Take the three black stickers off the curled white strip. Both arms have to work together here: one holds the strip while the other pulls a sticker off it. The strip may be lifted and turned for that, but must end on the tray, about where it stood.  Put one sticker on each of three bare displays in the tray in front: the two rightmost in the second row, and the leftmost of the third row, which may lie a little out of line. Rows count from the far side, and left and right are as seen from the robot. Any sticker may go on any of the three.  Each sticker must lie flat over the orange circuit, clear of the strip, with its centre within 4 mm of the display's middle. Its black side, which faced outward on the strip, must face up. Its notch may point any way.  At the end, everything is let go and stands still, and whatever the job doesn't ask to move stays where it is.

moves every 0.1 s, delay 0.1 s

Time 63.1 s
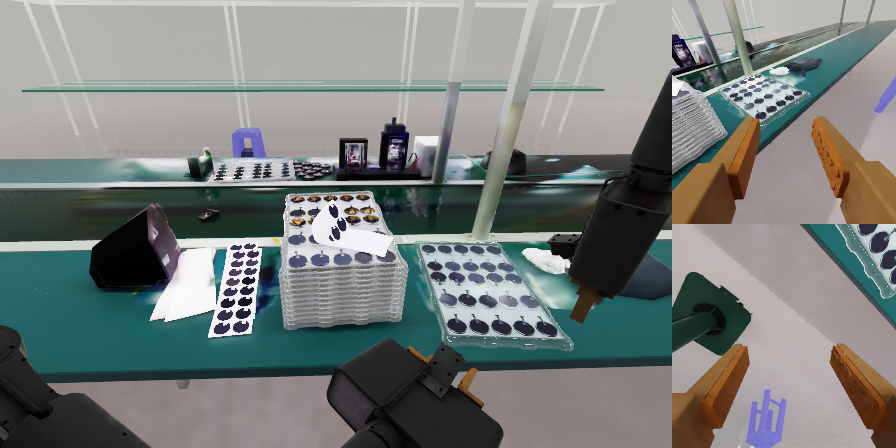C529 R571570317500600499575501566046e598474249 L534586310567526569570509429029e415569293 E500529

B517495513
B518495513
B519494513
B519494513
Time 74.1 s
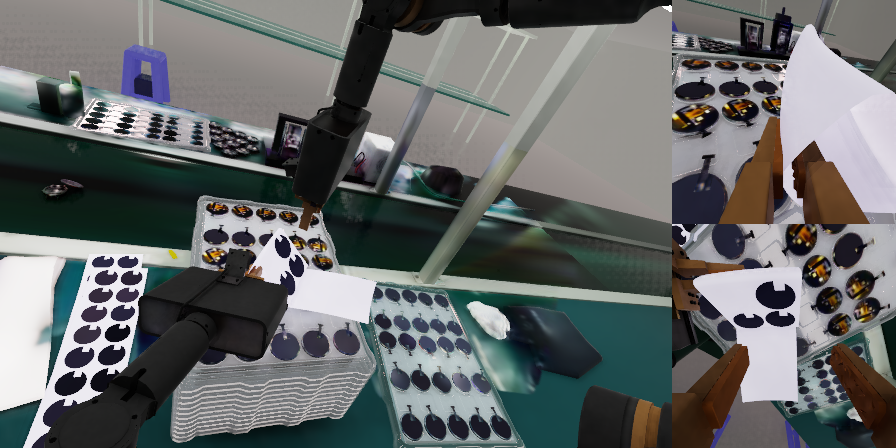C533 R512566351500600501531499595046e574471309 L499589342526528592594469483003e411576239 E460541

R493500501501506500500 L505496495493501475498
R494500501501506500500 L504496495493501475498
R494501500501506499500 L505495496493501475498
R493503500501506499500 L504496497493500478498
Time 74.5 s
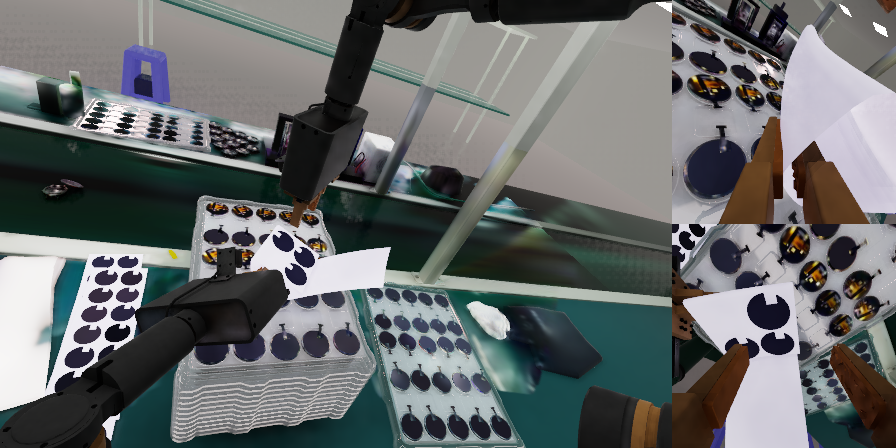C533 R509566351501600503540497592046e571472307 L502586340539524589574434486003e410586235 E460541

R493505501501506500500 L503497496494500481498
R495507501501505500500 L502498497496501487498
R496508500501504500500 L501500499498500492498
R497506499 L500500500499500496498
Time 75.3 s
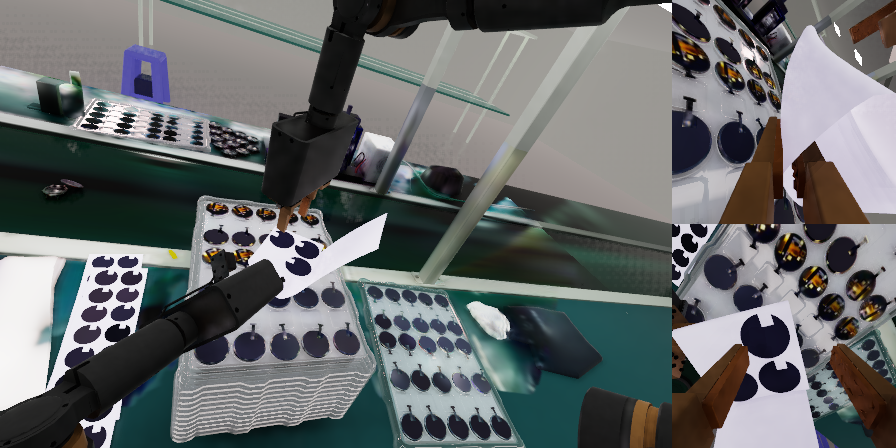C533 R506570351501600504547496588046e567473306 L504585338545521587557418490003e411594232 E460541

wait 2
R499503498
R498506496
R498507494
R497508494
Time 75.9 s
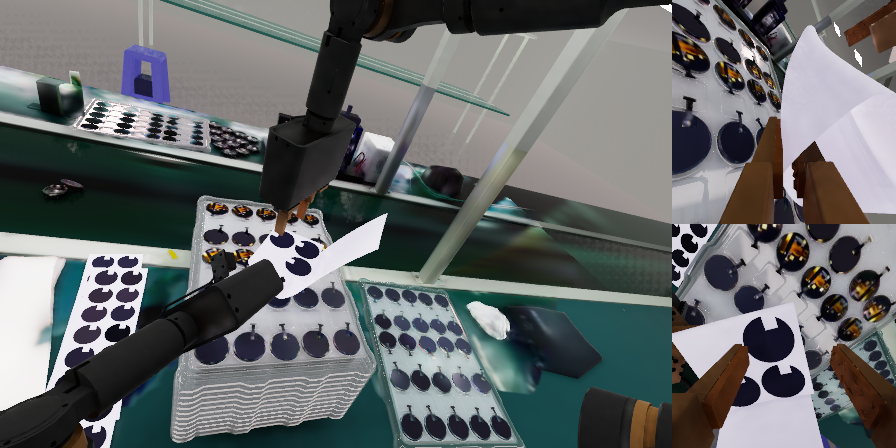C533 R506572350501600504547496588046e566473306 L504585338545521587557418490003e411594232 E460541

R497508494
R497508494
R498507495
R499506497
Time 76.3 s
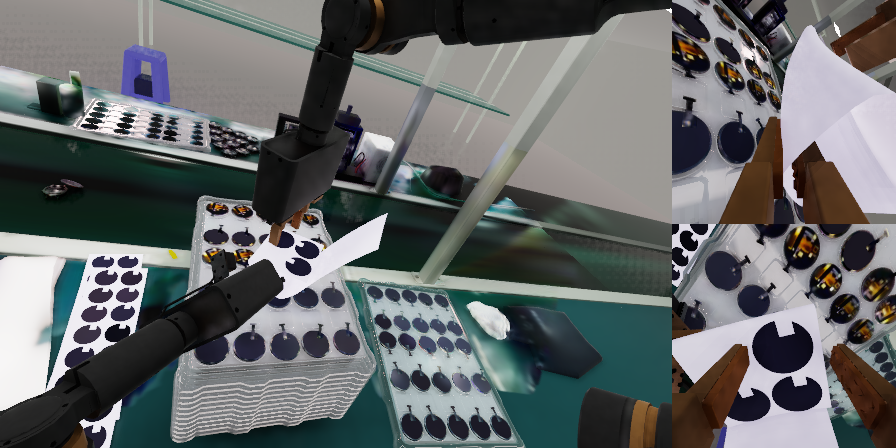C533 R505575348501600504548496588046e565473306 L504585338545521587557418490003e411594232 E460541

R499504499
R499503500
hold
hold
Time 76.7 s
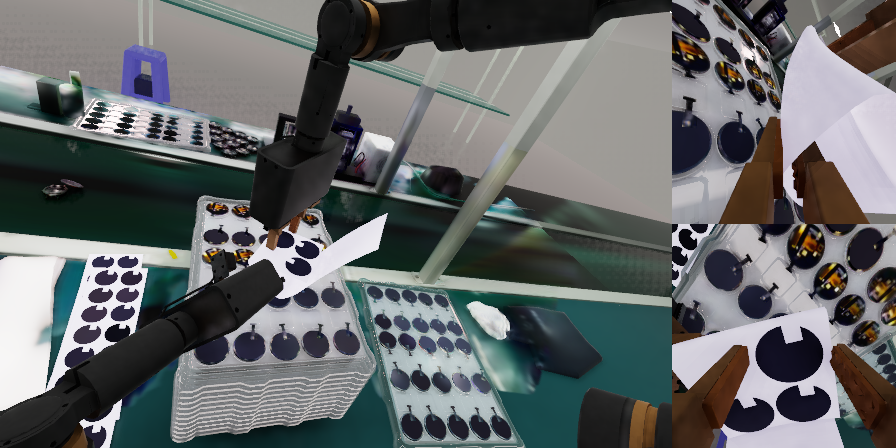C533 R505577348501600504547496588046e564474306 L504585338545521587557418490003e411594232 E460541

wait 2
R500500499500500500495
R500500500500500500495
R500500500500500500495
R500500500500500500495
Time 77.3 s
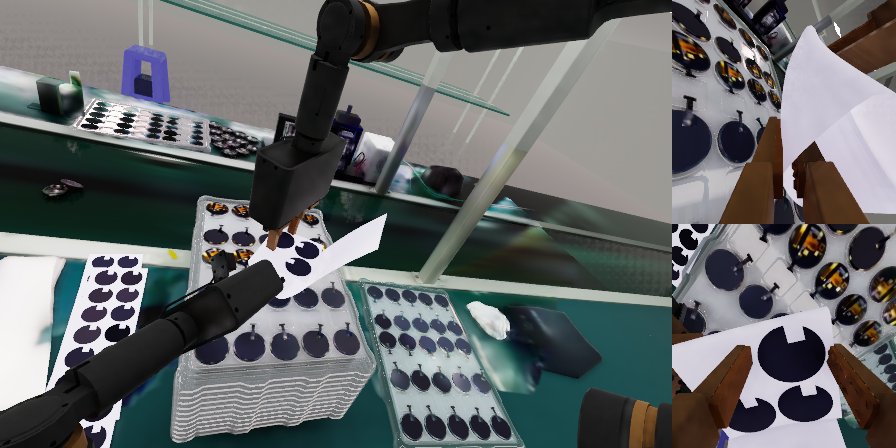C533 R504577348501600504548496588041e564474306 L504585338545521587557418490003e411594232 E460541

R500500500500500500495
R500499500500500500495
R500500500500500500495
R500500500500500500495
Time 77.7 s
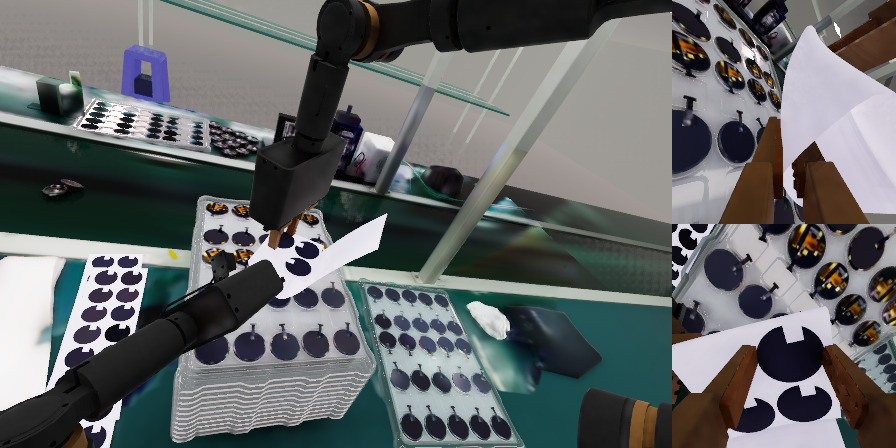C533 R505577348501600504548496588035e564474306 L504585338545521587557418490003e411594232 E460541

R500500500500500500495
R500500500500500500495
R500500500500500500495
R500497500500500500507
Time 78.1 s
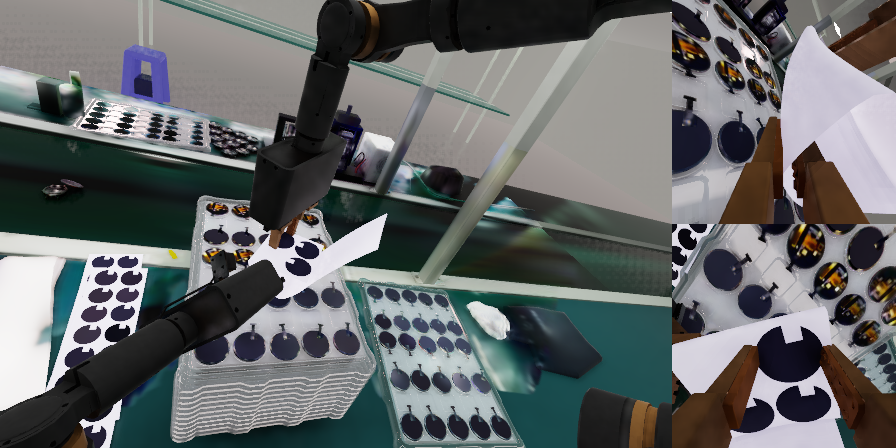C533 R505577348501600504548496588034e564474306 L504585338545521587557418490003e411594232 E460541

R500494499
R499490499
R499487500
R486487510499494500500
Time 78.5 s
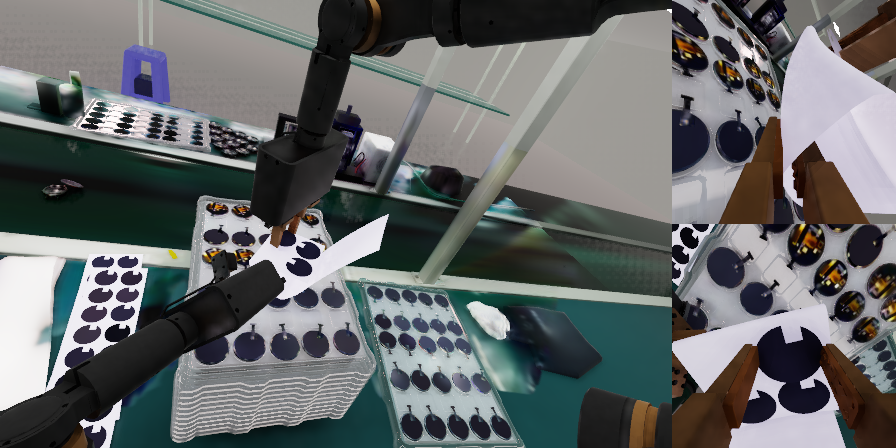C533 R505574347502600504548496588034e563475307 L504585338546521587557418490003e411594232 E460541

R474488520498487500500
R464501527498483501500
R458514530497482501500
R467533523498488500500
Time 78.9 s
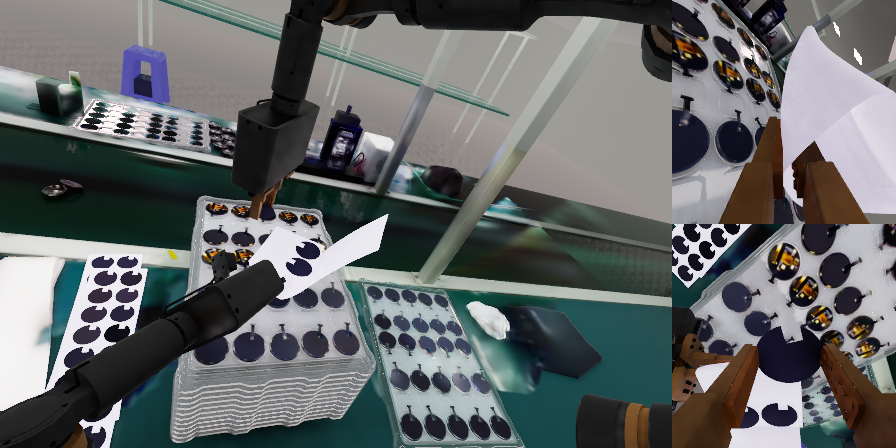C533 R490572357500600500526500597034e555483315 L504585338545521587557418490003e411594232 E460541

R479549515499494500500
R486550508499497500500
R488546506499498500500
R491537498
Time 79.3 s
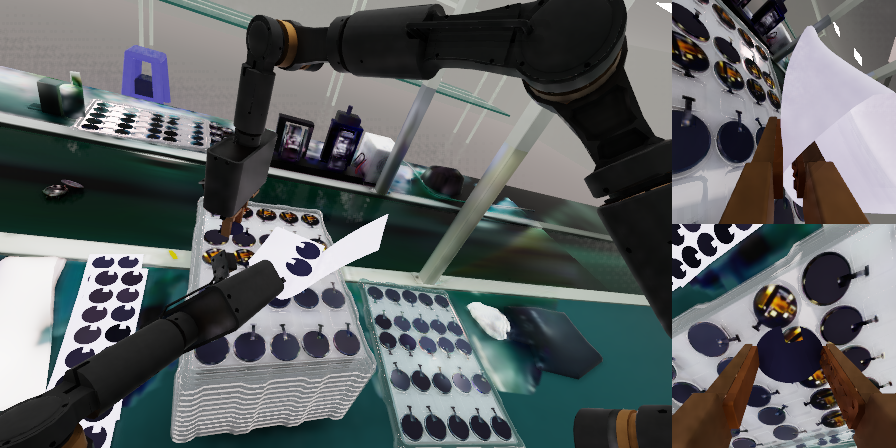C533 R482593362500600499519501598034e546494324 L504585338545521587557418490003e411594232 E460541

R493530492
R495518493
R497510496
R499505498
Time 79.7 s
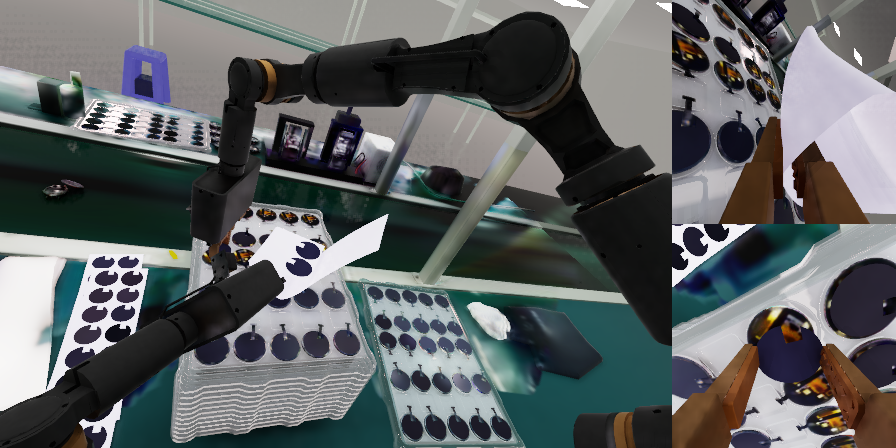C533 R480601360500600499518501598034e542499325 L504585338545521587557418490003e411594232 E460541

hold
hold
hold
R499502499
R498504498
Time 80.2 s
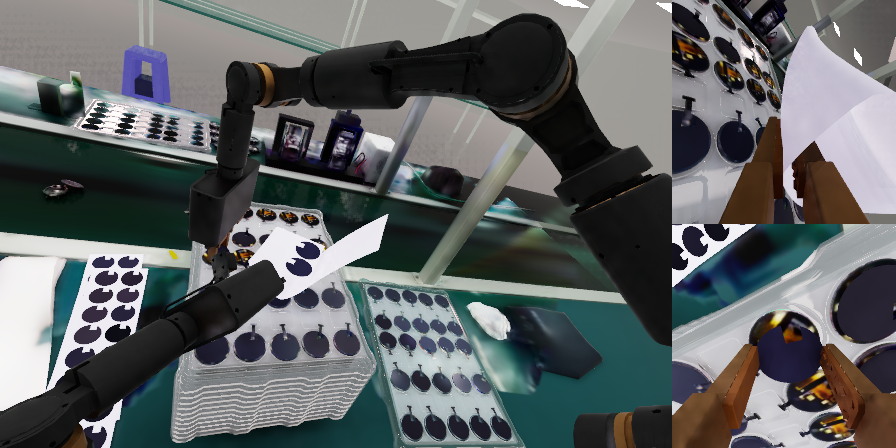C533 R480602360500600499518501598034e542499325 L504585338545521587557418490003e411594232 E460541

R499504498
R499503499
hold
hold
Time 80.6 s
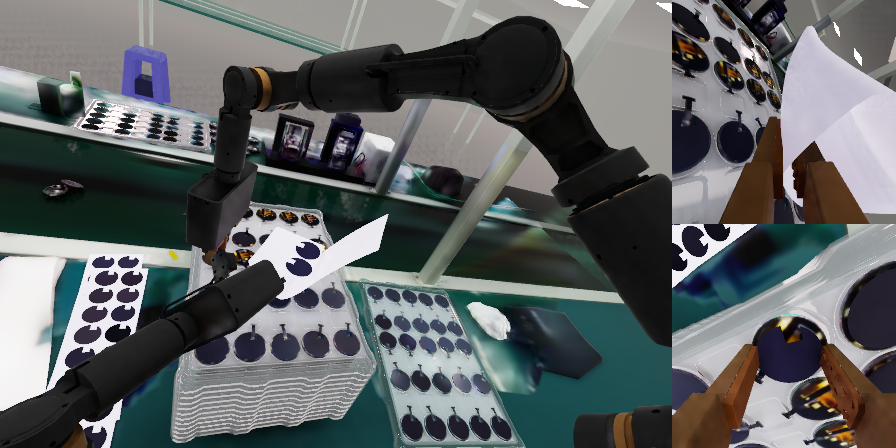C533 R479603359501600499518501598034e541500325 L504585338545521587557418490003e411594232 E460541

hold
hold
R500500500500500500514
R500500500500500500509
hold
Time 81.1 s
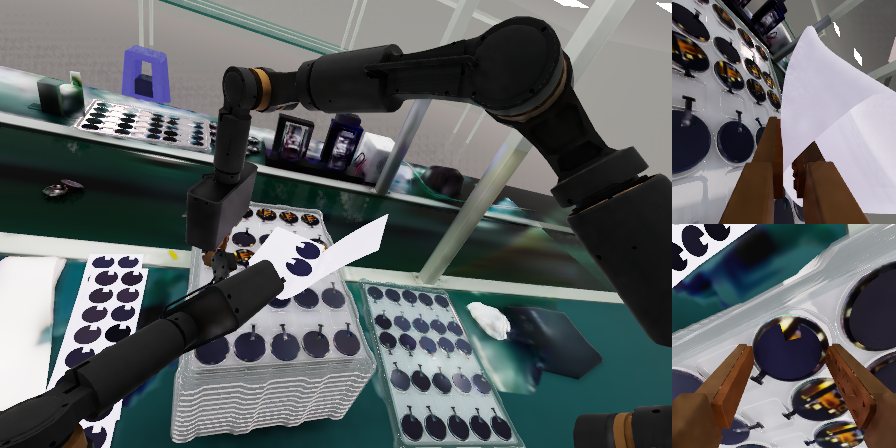C533 R479603359501600499518501598045e541500325 L504585338545521587557418490003e411594232 E460541

hold
hold
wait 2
R500494500
R500489500
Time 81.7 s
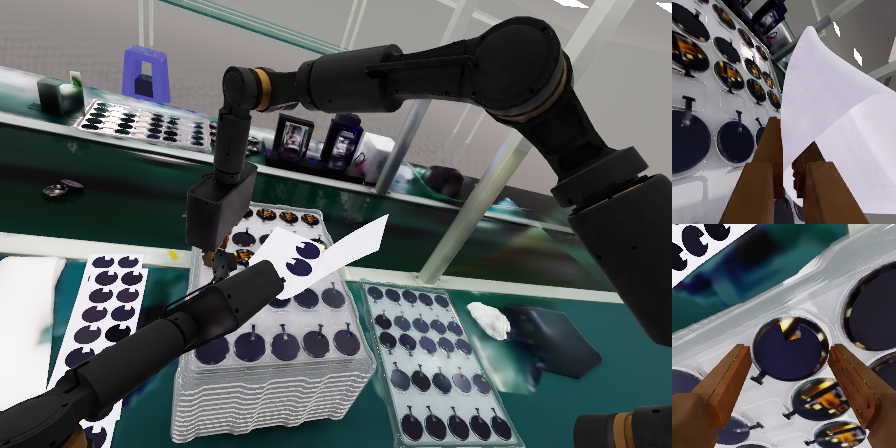C533 R480603359501600498518502598043e542499324 L504585338545521587557418490003e411594232 E460541

R502476499
R505465498501501500500
R510457496501504500500
R515452493501505500500
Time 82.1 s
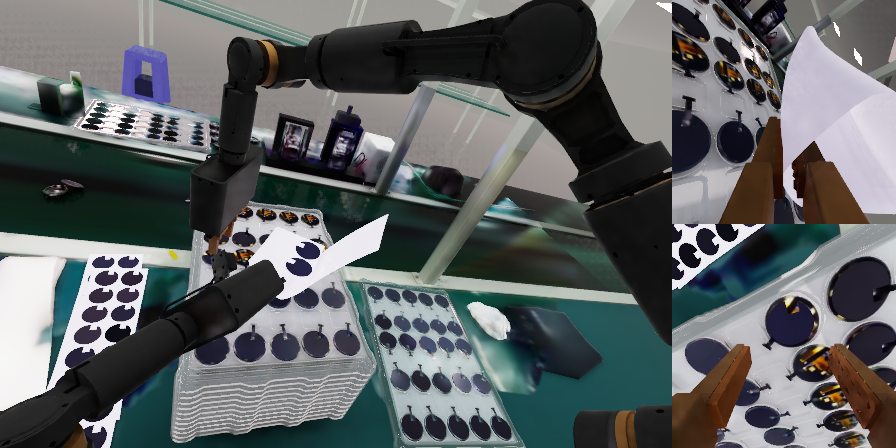C533 R482590358502600499521500598043e545493320 L504585338545521587557418490003e411594232 E460541

R518451491501507501500
R520454490501509501500
R526467486502515500500
R532479483503522500500
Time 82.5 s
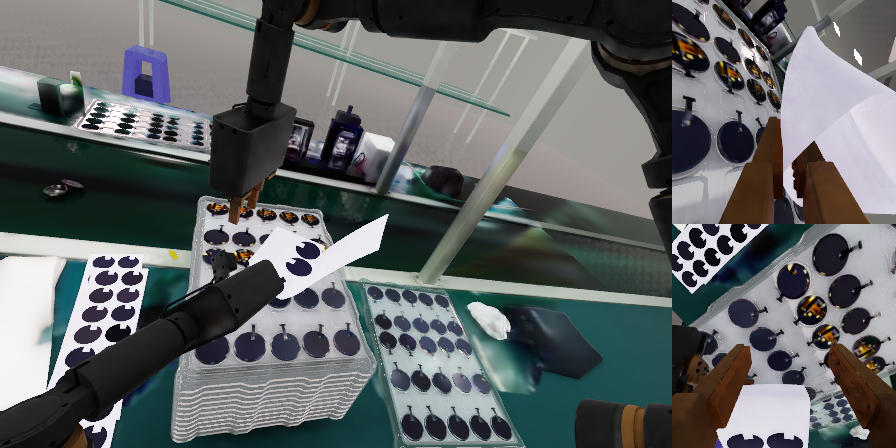C533 R491571352501600500537499593043e555481311 L504585338545521587557418490003e411594232 E460541

R535492481502523500500
R533499481502523500500
R531502483502522499500
R528502484502520499500
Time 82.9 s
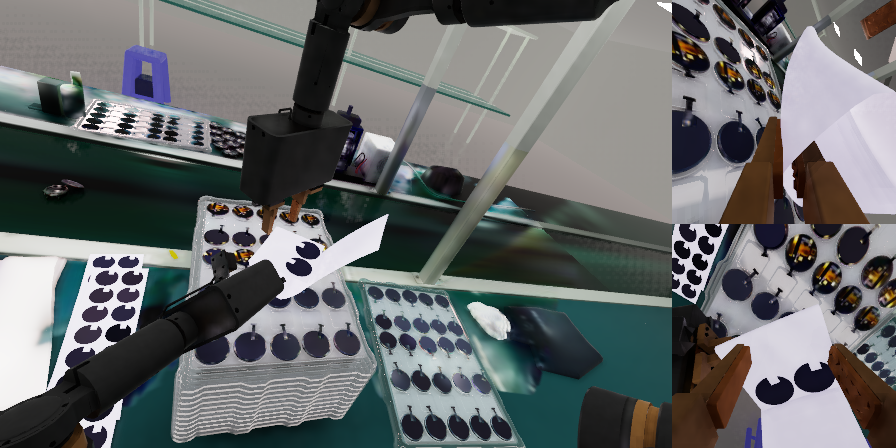C533 R506569345502600503568496574043e563473300 L504585338545521587557418490003e411594232 E460541

R522507494501513500500
R518513503501507500500
R511512505501503500500
R505508504
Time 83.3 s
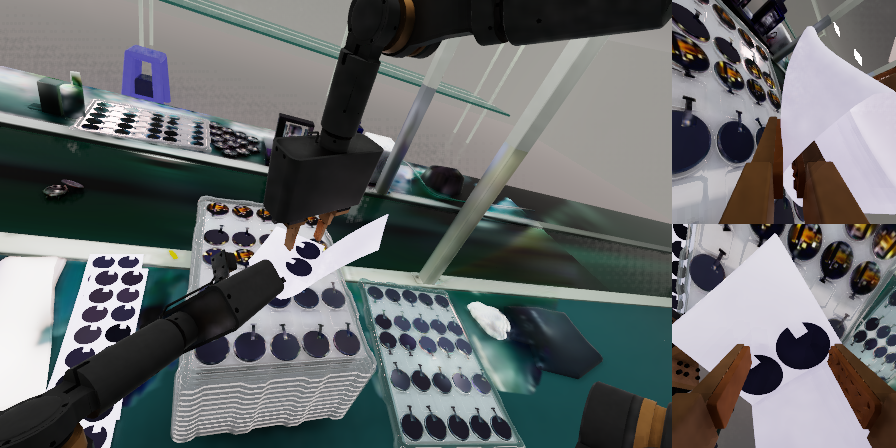C533 R513574344503600505577495563043e567470295 L504585338545521587557418490003e411594232 E460541

R502504502
hold
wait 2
R501502501
R502504502
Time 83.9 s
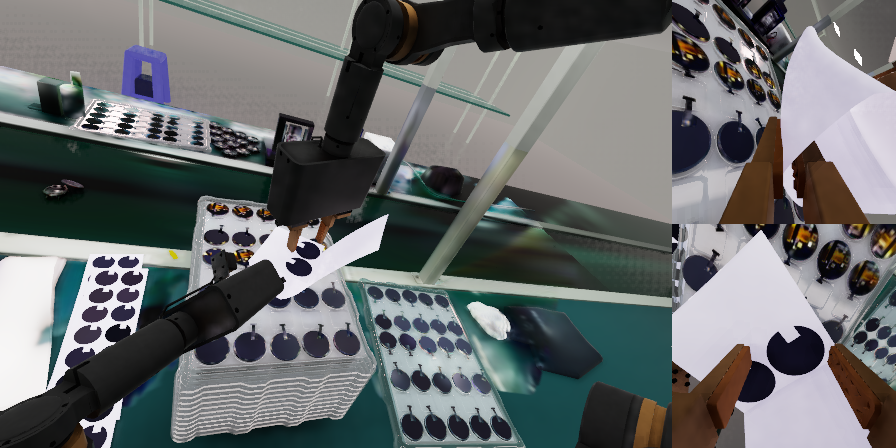C533 R513574345502600506577495563043e567470296 L504585338545521587557418490003e411594232 E460541

R502505501
R502506501
R501504501
R501503500
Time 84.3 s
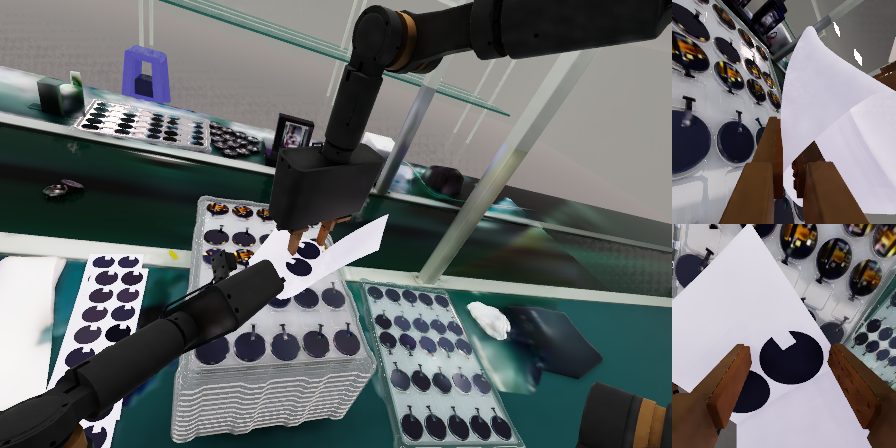C533 R514576346502600506577495563043e567470297 L504585338545521587557418490003e411594232 E460541

hold
hold
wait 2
R500500500500500500495
R500500500500500500495
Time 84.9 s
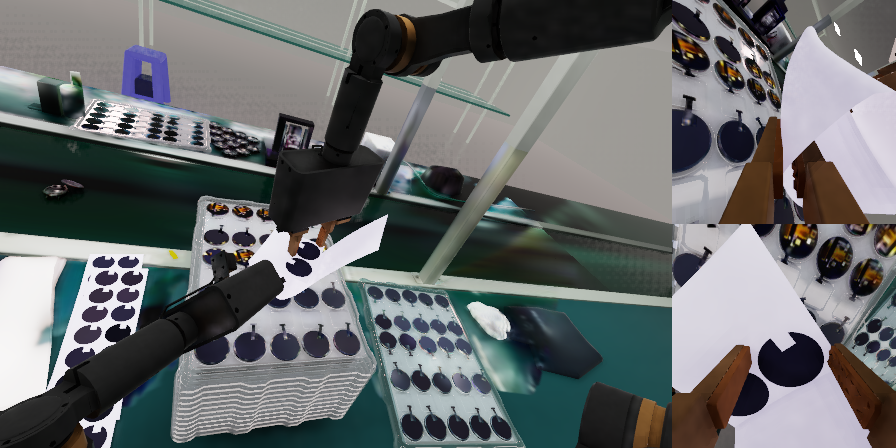C533 R514577346501600505577495563041e567470297 L504585338546521587557418490003e411594232 E460541

R500500500500500500495
R500500500500500500495
R500500500500500500495
R500500500500500500495
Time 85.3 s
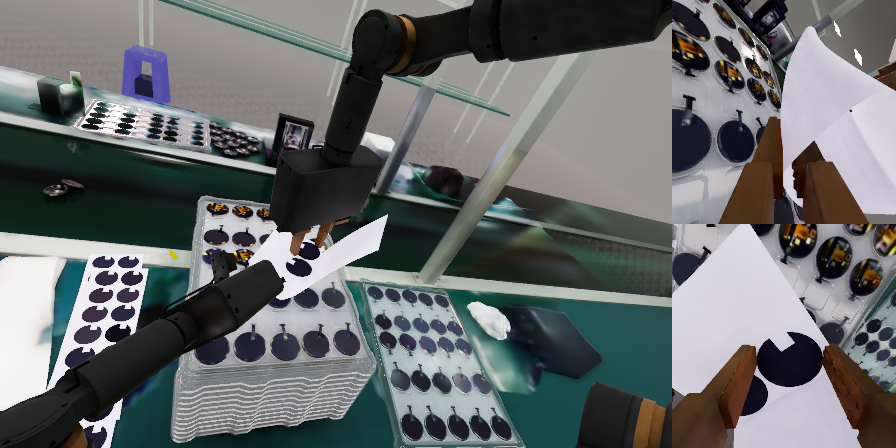C533 R514577346502600506577495563035e567470297 L504585338546521587557418490003e411594232 E460541

R500500500500500500495
R500500500500500500495
R500500500500500500495
R500497500500500500507
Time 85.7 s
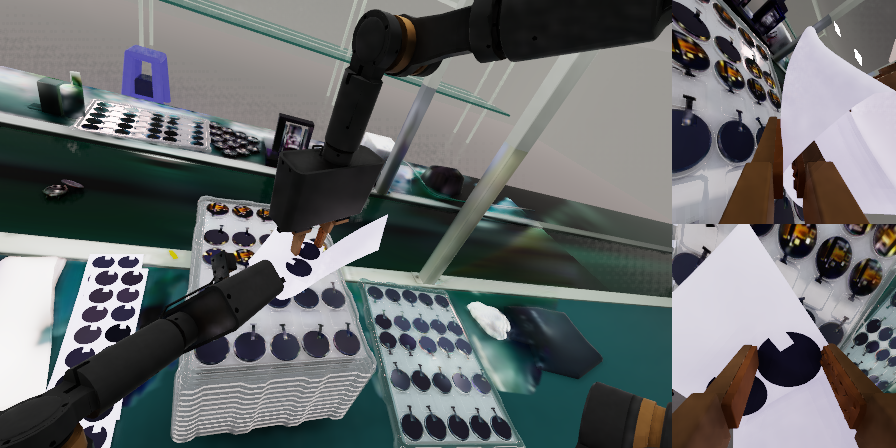C533 R514577346502600506577495563035e567470297 L504585338546521587557418490003e411594232 E460541

R499494500
R499489500
R500486500
R498488513499491500500
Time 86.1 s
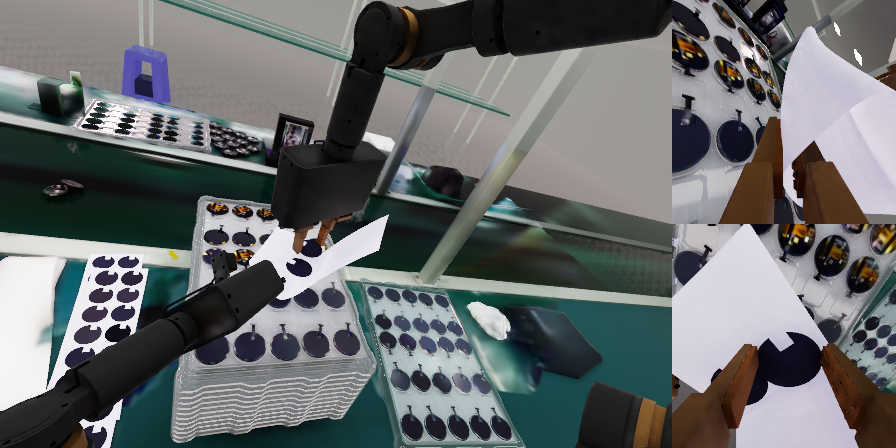C533 R515573346503600505577495563035e568471299 L504585338546521587557418490003e411594232 E460541

R496490525498483500500
R494495532498478500500
R493498537498474500500
R493507540497474500500
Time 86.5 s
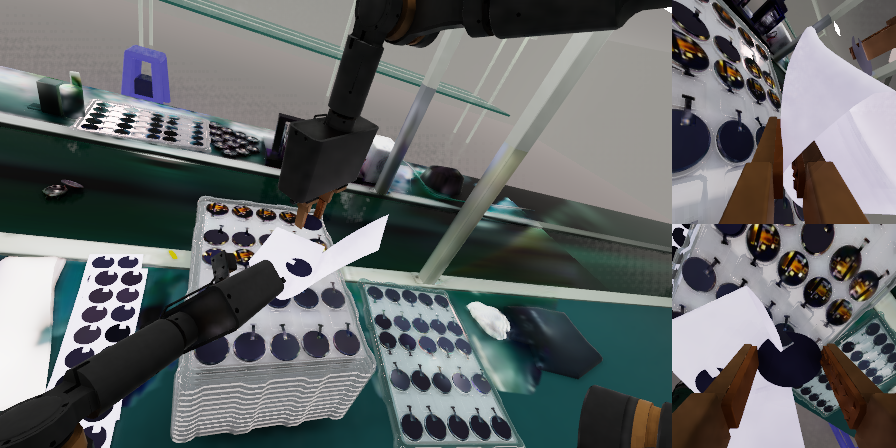C533 R511570361501600502547498588035e568475312 L504585338546521587557418490003e411594232 E460541

R492513543498474501500
R494532536498481500500
R495546529499489500500
R497548523499492500500
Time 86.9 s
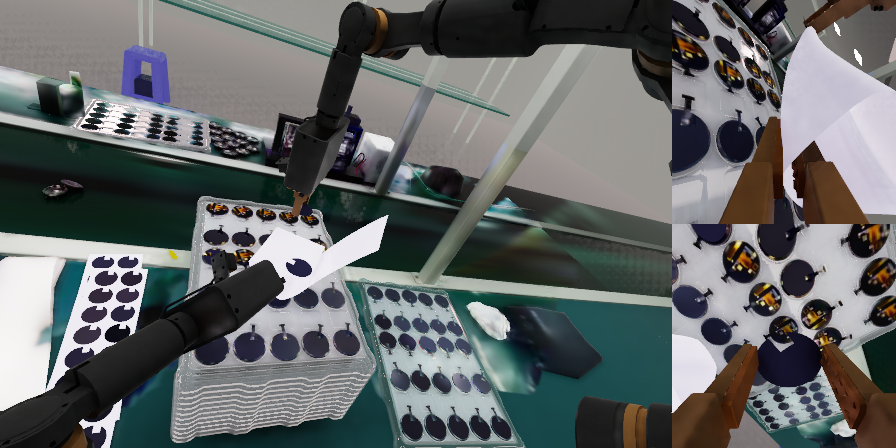C533 R509582374500600500523500597035e565484325 L504585338546521587557418490003e411594232 E460541

R499547518499495499500
R504538513
R509529509499499500500
R507518506
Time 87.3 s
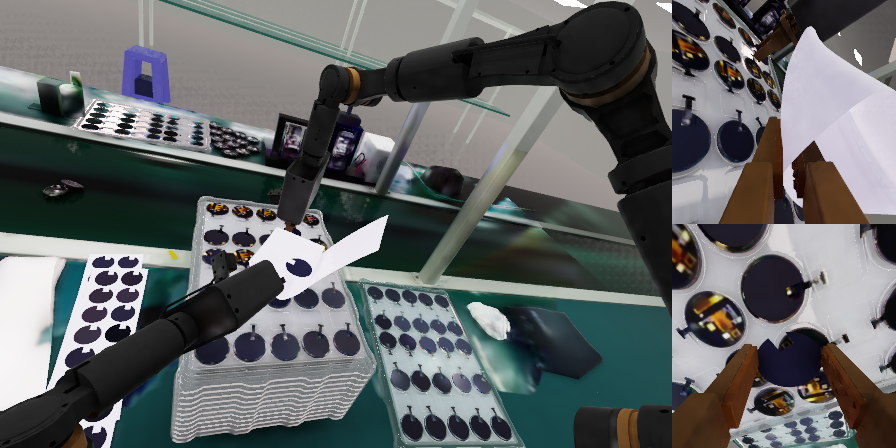C533 R509598381500600500518500598035e562492334 L504585338546521587557418490003e411594232 E460541

R505511503
R502505502
hold
hold
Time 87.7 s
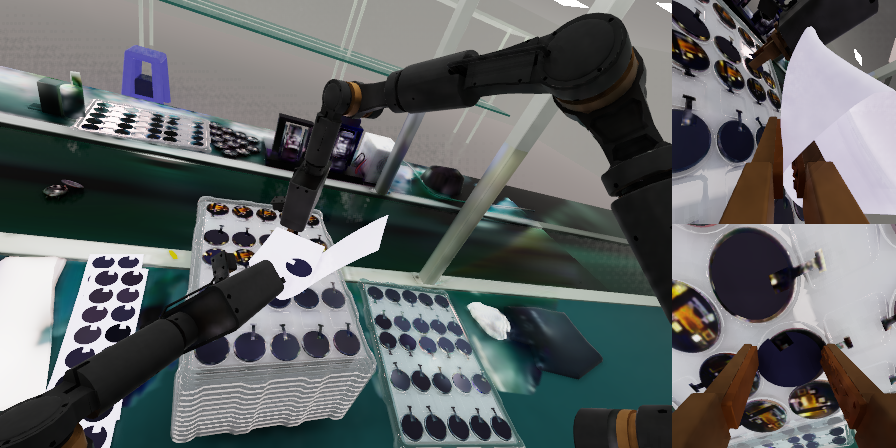C533 R511601382500600499518501598035e563493336 L504585338546521587557418490003e411594232 E460541

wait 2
R502501500
R503503501
R503504502
R504504502
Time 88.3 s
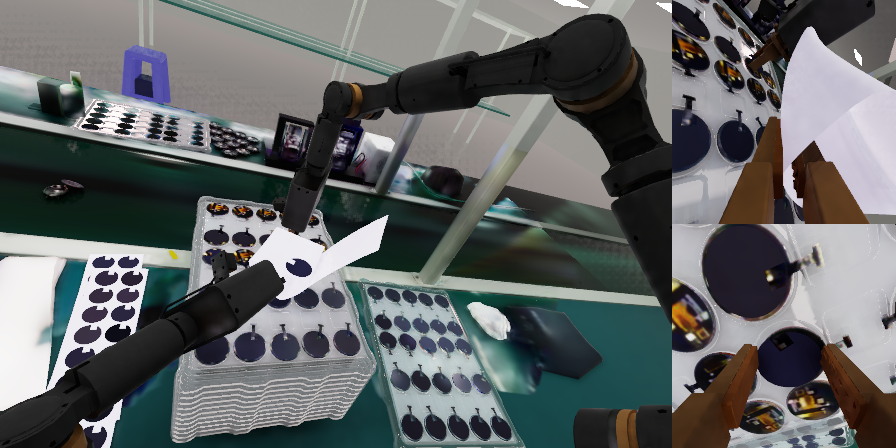C533 R512602382500600500518501598035e563494336 L504585338546521587557418490003e411594232 E460541

R503503501
R502502501
hold
hold
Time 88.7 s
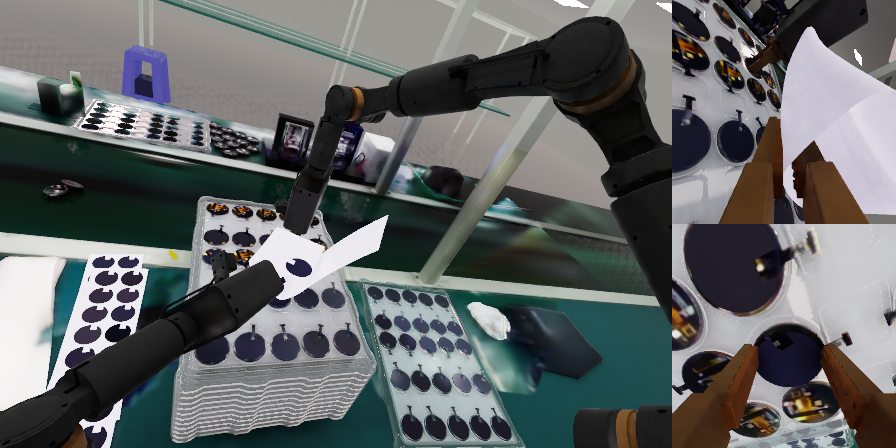C533 R512603383500600499518501598035e563494337 L504585338546521587557418490003e411594232 E460541

hold
hold
R500500500500500500514
R500500500500500500510
hold
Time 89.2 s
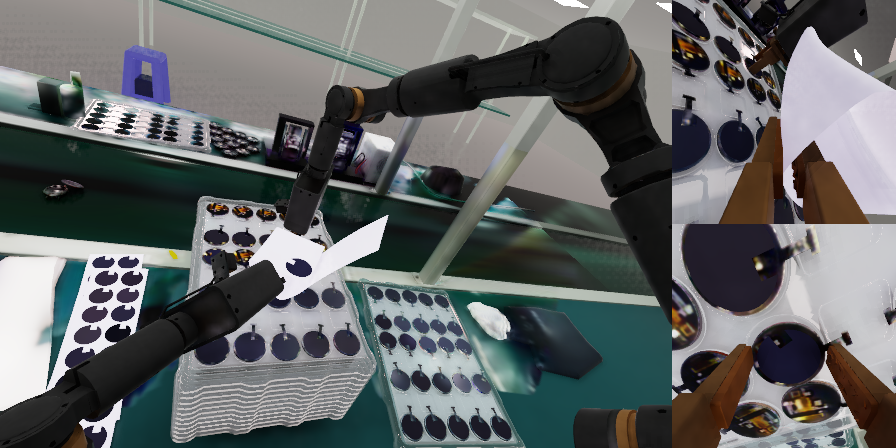C533 R512603383500600499518501598046e563494337 L504585338546521587557418490003e411594232 E460541

hold
hold
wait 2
R500495500
R500489500
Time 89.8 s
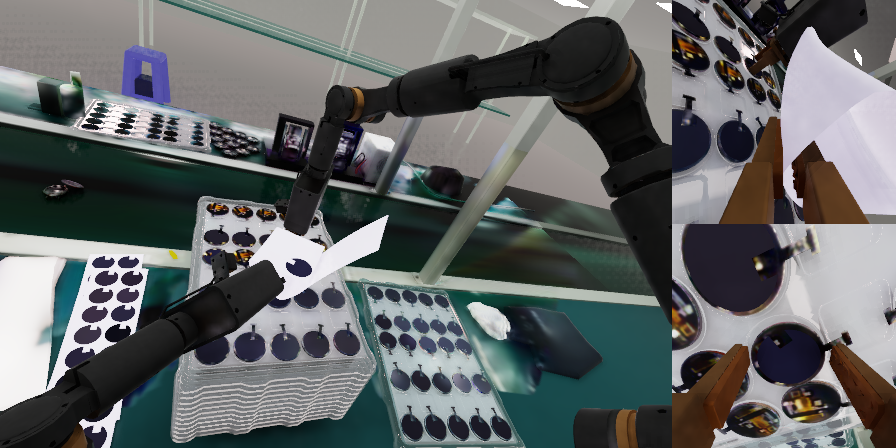C533 R513603382500600499518501598045e564493336 L504585338546521587557418490003e411594232 E460541

R499476497
R499466494
R500459487
R500455481500502500500
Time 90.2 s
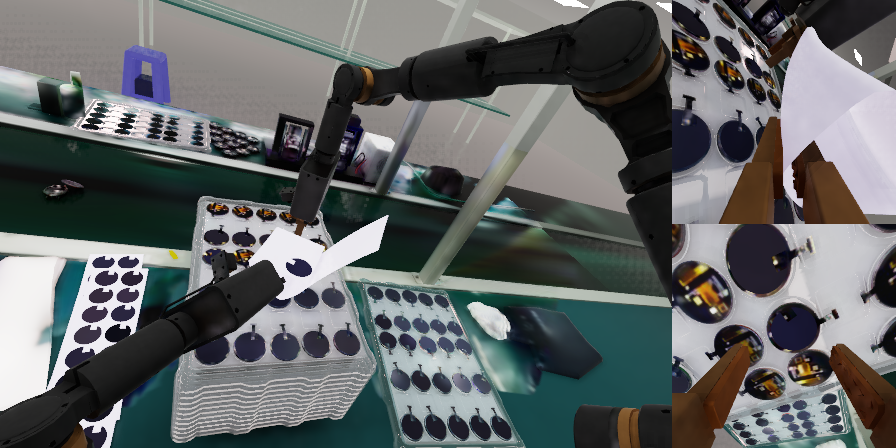C533 R513590380500600499518501598045e566488331 L504585338546521587557418490003e411594232 E460541

R499453478
R500456476500502501500
R500467467499504501500
R501477458499506500500
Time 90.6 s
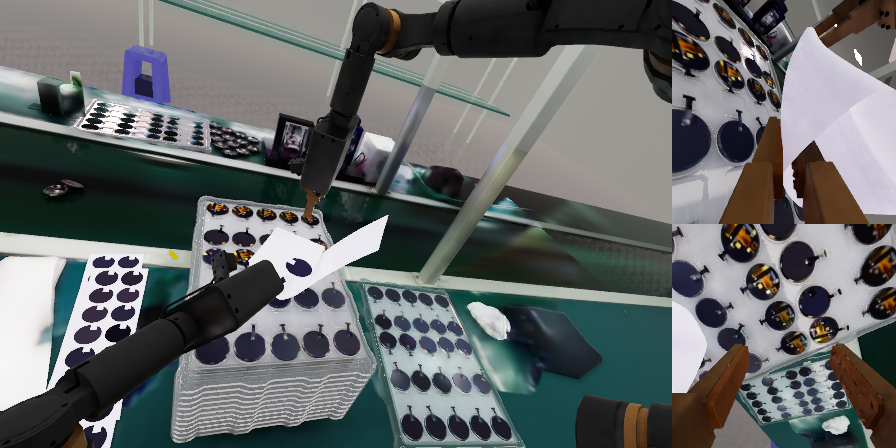C533 R514572368500600498523502597045e571478321 L504585338546521587557418490003e411594232 E460541

R502488452498507500500
R501497450498507501500
R502500454498507500500
R502501457498507500500
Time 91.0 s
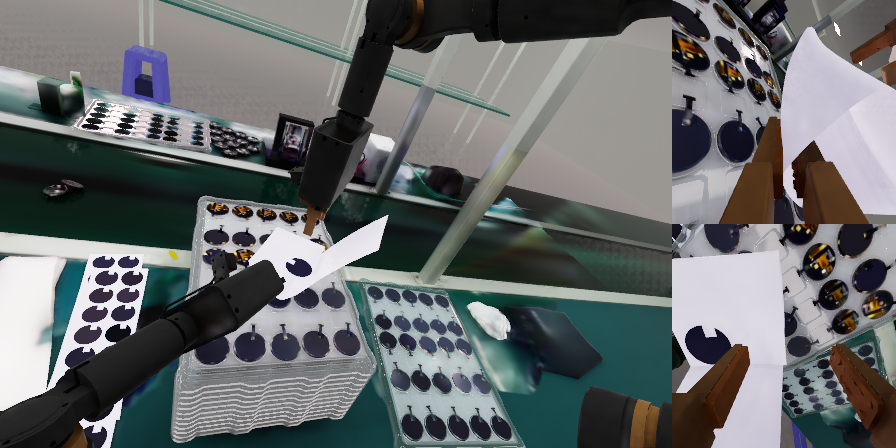C533 R515570347500600494534505594045e574471309 L504585338546521587557418490003e411594232 E460541

R498507469499504500500
R494513479
R495512487
R497508494
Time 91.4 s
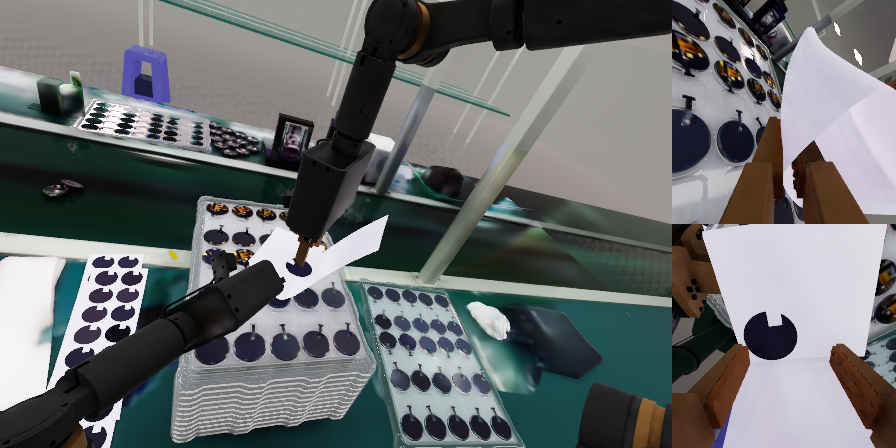C533 R514573337499600494537506593045e574469303 L504585338546521587557418490003e411594232 E460541

R498504498
hold
hold
hold
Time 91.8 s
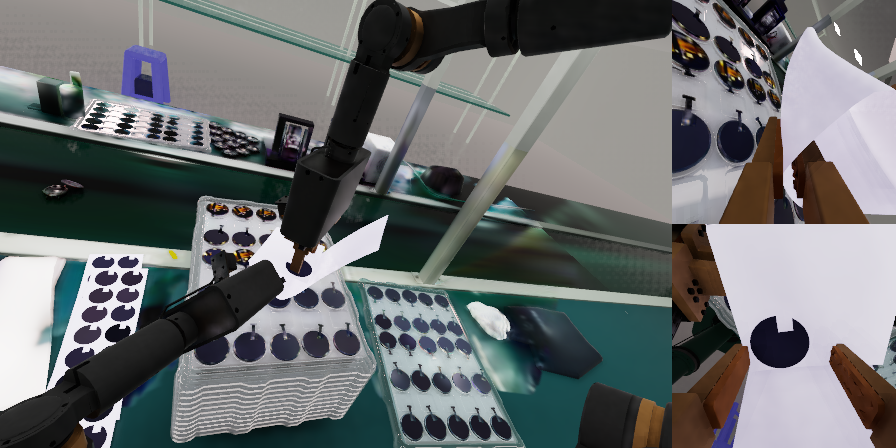C533 R513574336499600494537506593045e573469302 L504585338546521587557418490003e411594232 E460541

R499501499
R499503498
R499504497
R498504497
R498504498
R499505498
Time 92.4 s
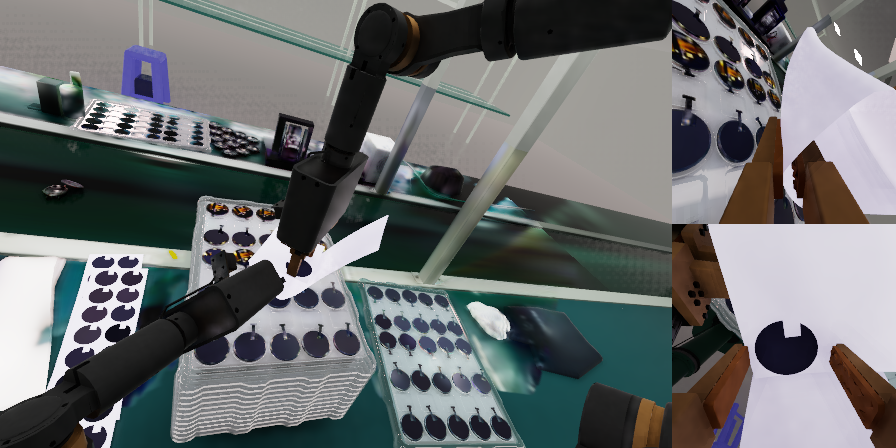C533 R512576335499600494537506593045e572470302 L504585338546521587557418490003e411594232 E460541

R500504499
R500502500
hold
hold
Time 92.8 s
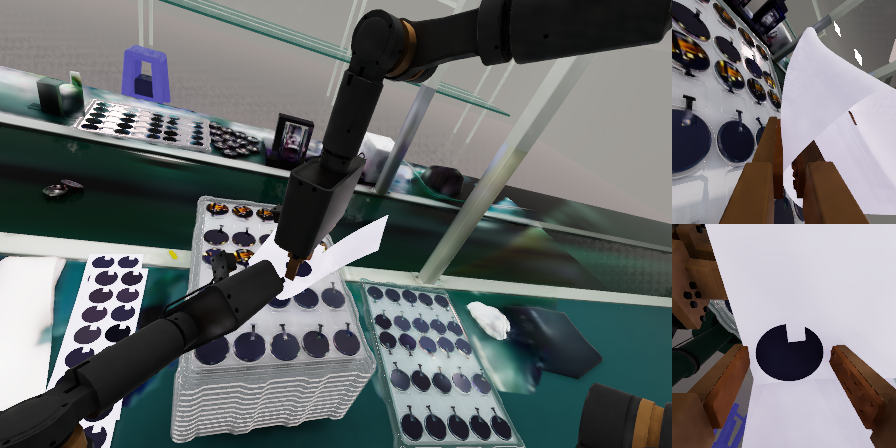C533 R512577335499600494537506593045e572470302 L504585338545521587557418490003e411594232 E460541

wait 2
R500501500500500500495
R500501500500500500495
R500500500500500500495
R500500499500500500495
R500500500500500500495
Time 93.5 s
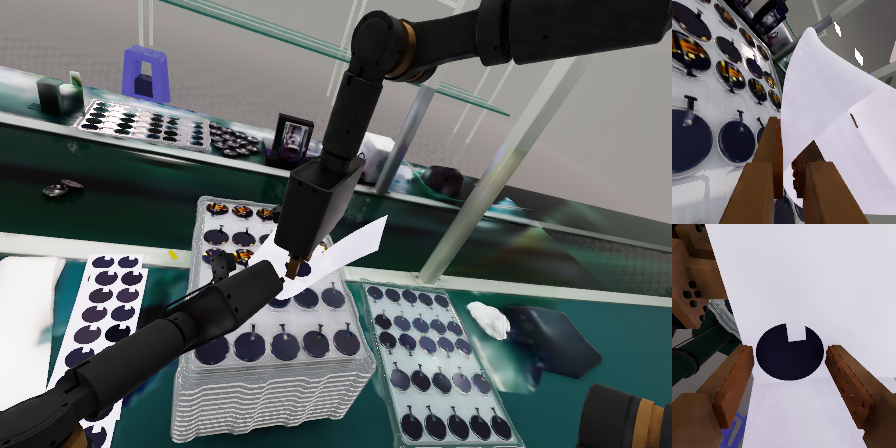C533 R512577335499600494537506593038e572470302 L504586338545521587557418490003e411594232 E460541

R500500500500500500495
R500500500500500500495
R500500500500500500495
R500501500500500500495
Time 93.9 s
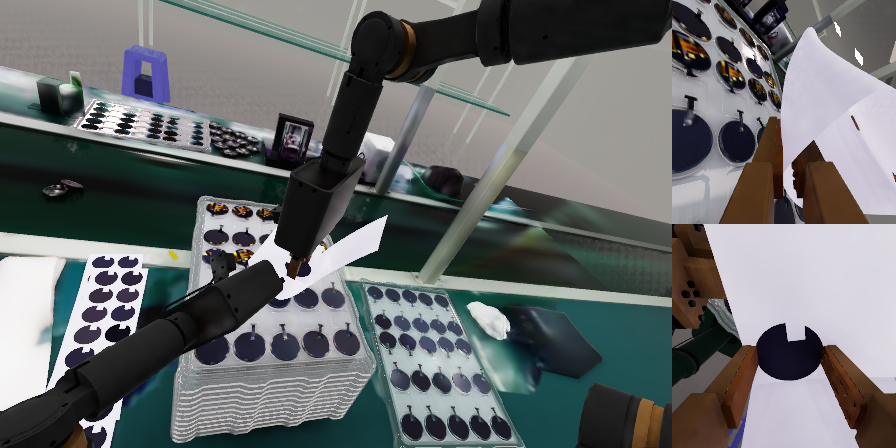C533 R512577335499600494537506593035e572470302 L504586338545521587557418490003e411594232 E460541

R500500500500500500495
R500497500500500500507
R500494500
R500491500
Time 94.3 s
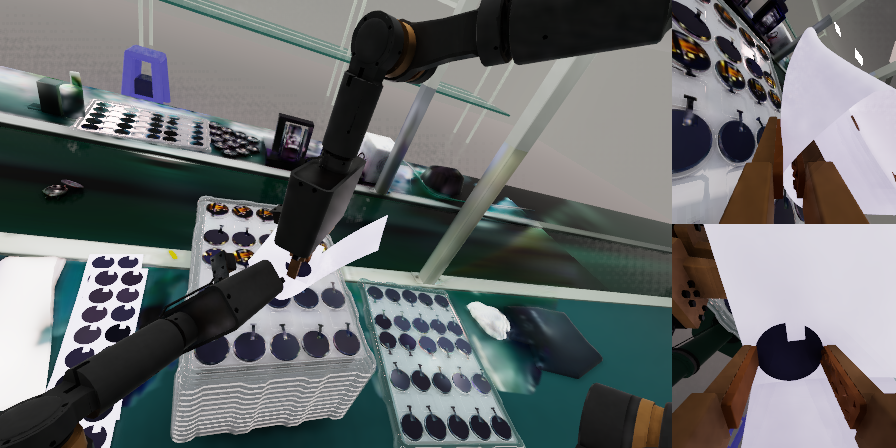C533 R513577335500600494538506593035e572470302 L504585338546521586557418490003e411594232 E460541

R499488501
R500488515501498500500
R502489529501496500500
R503493542501495500500
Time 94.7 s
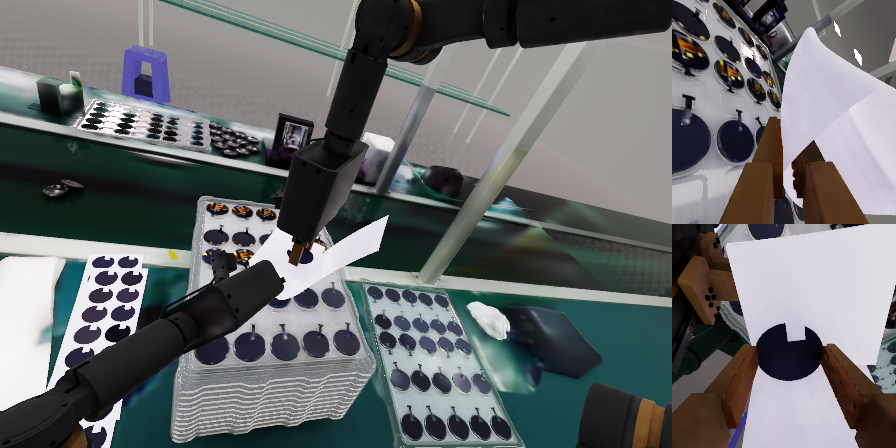C533 R512571340500600494534506594035e572470304 L504585338546521587557418490003e411594232 E460541

R504498550502493500500
R504501552503493500500
R506503551502494500500
R508516545501495500500
